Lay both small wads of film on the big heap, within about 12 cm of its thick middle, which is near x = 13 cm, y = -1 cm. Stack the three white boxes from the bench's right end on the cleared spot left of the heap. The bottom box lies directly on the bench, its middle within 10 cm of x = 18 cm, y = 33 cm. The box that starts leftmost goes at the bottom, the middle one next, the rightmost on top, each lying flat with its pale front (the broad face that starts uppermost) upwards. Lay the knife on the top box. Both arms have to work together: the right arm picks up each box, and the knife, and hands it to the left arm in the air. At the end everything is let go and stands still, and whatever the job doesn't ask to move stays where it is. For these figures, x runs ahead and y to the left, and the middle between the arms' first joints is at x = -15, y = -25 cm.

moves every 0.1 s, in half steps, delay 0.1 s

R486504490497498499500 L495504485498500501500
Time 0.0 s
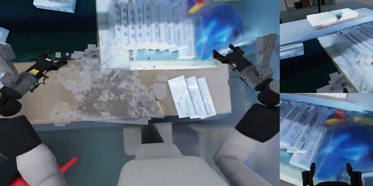C588 R599637307476558578595500530070e596628183 L414633299530557576593500464070e421612173

R472506480495494498500 L490508467496498501500
R454510468492490496500 L476516428491496503500
R445514460492490494500 L467524397486494503500
R440516458490488495500 L459530374484494504500
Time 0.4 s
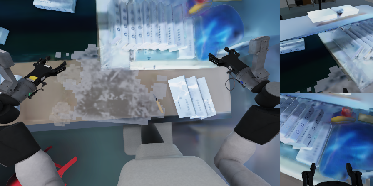C588 R592638303474561574594499534070e597628181 L411634290528560575594500465070e422611166

R438516456490488495500 L458532366484494504500
R440516456490488495494 L456534365483492506495
R438516456490488495494 L456534365483492506495
R440514456490488495494e491500482 L456532365482492504495
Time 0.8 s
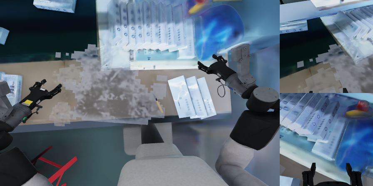C588 R581641294470567568591499542067e597627176 L403640265522569569595500469068e426606148

R438514456492488496500e489500483 L455532363482492504500
R436512457490488497500 L455530363483492506500e529438420
R437516455490488495500 L455530363482492504500e526430425
R438512456492488494500e497498491 L456532367480492505500
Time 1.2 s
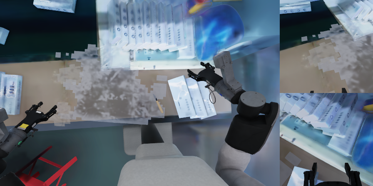C588 R569643286467572561587499549063e597627173 L394645239517576563597500474064e432597133

R438514456490488495500 L459530373482492504500
R436512457490486497494 L471522406488494502500
R438512456490486497495 L480514437492494501500e505452473
R449512463492490496495e455510493 L492508471e491454482
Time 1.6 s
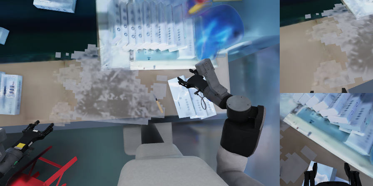C588 R557646278466578553583498556060e596627172 L387650219512582556598500478064e437589124

R451508471494494500500 L496508482
R473504484 L501504496
R487500492
hold
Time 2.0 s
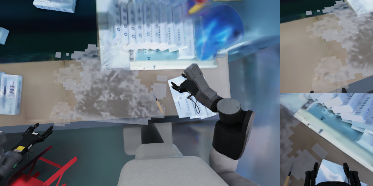C588 R550648273465580549581499559057e590628171 L387650216512583555598500479064e436584122

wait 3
L503514508498494501495
L508526516494490502495
L521550535490482501495
L526568550487474500500
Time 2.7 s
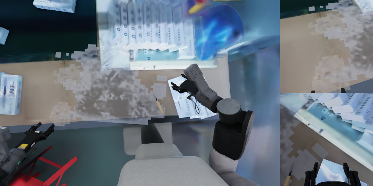C588 R550648273465580549581499559057e590628170 L387655217507585552599501486060e436586123

L530556547491480499500
L524536538496488499500
L510516522498494501500
L507502513
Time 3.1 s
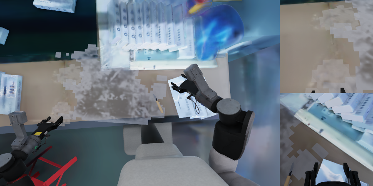C588 R550648273465580549581499559057e590628170 L390665224500589546600500499058e436593127

L502496506
L502496506
L499498504
L499498504
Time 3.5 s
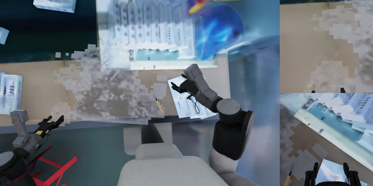C588 R550648273465580549581500559057e590628170 L391666225500589546600500500058e436594127

hold
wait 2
L499504504
L500510506
L500510506
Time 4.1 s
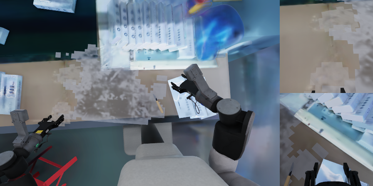C588 R550648273465580549581500559057e590628170 L391666226500588547600500499058e436594128

L499512504
L498514505
L498512505
L498512507
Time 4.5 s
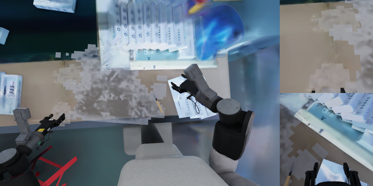C588 R550648273465580549581500559057e590628170 L391668227500588547600500499058e436595129

L498512507
L498512505
L497510503
L498512501
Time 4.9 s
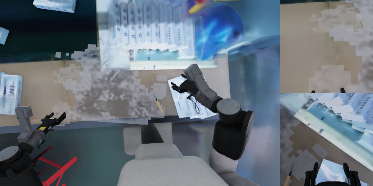C588 R550648273465580549581500559057e590628170 L391670228500588547600500499058e435597130

L499514503
L499514503
L499514503
L498514501
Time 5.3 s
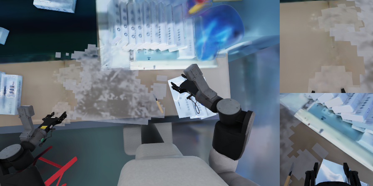C588 R550648273465580549581500559057e590628170 L391672229500588547600500499058e435598131

L500500500
L500500500500500500500
hold
hold
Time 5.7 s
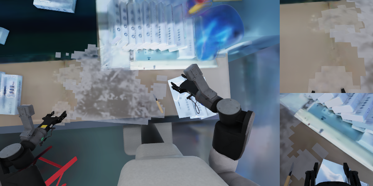C588 R550648273465580549581500559057e590628170 L391672230500588548600501499058e435598131

L499504496500500500460
L499504496500500500460
L500504494497498499460
L501502496497498499473
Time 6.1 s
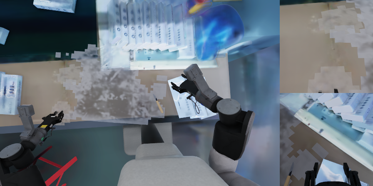C588 R550648273465580549581500559057e590628170 L390672230500588548600501499024e435598131

L502502499500500500477
L502502499500500500477
L502500499500500500477
L502500499
